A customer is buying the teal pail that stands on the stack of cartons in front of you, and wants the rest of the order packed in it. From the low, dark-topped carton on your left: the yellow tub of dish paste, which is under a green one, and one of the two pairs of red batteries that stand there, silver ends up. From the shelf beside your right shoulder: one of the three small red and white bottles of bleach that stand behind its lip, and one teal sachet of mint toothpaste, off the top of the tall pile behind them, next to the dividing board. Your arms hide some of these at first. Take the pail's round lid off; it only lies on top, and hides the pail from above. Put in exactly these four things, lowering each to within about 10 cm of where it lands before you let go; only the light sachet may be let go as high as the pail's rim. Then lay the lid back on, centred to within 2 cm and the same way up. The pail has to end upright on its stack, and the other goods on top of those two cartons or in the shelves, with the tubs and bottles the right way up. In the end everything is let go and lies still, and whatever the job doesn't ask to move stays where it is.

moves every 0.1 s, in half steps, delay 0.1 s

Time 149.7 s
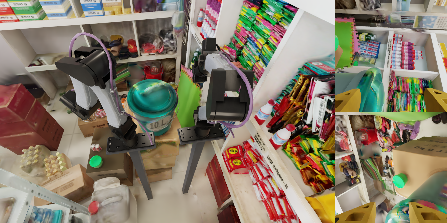C549 R535626417487575565504566425029 L429632401535510593499401511059

L496498500495498492500
L496498500497498494500
L494496501
L494496501
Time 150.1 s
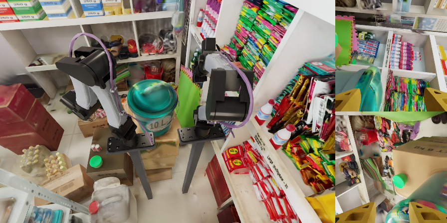C549 R535626417487575565504566425029 L429632400535510593495401513059

L494496501
L494496501
L496498502
L496498502
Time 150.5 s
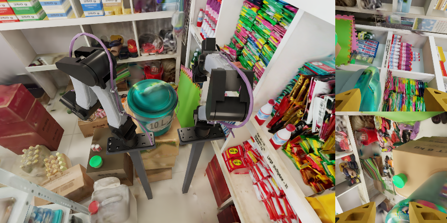C549 R535626417487575565504566425029 L429632400534510593494401513059

hold
hold
hold
hold
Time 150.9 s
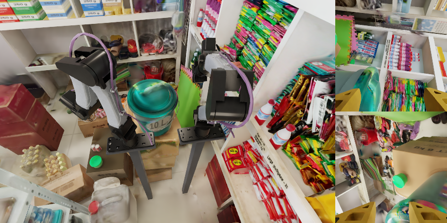C549 R535626417487575565504566425029 L428632401534510593494401513059

hold
hold
hold
hold
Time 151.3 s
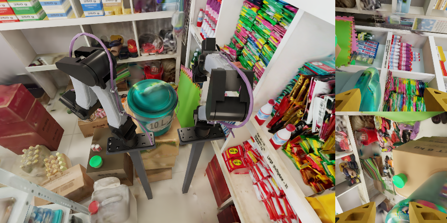C549 R535626417487575565504566425029 L428632401534510594495401512059

hold
hold
hold
hold
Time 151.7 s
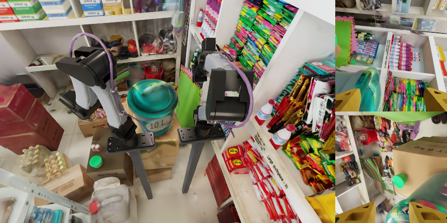C549 R535626417487575565504566425029 L428632401534510594495401512059

hold
hold
hold
hold
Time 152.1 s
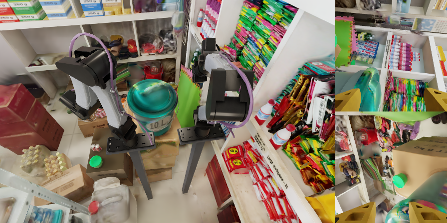C549 R535626417487575565504566425029 L428632401534510594495401512059

hold
hold
hold
hold
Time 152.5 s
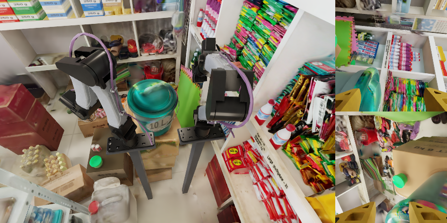C549 R535626417487575565504566425029 L428632401534510594495401512059

done
